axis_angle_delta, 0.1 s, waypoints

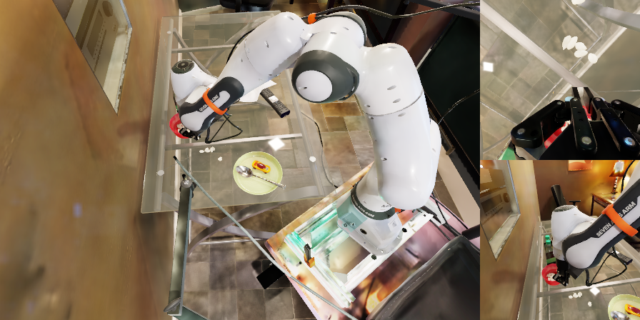R 581 310 41, 2 1 -100, -22 98 1, 12. Camera -49 527 898, 44 -29 -85, -56 -83 0

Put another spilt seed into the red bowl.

position: -0.9 -0.6 1.5; rotation: -0.25 0.85 0.46 1.9; gripper: 0.0
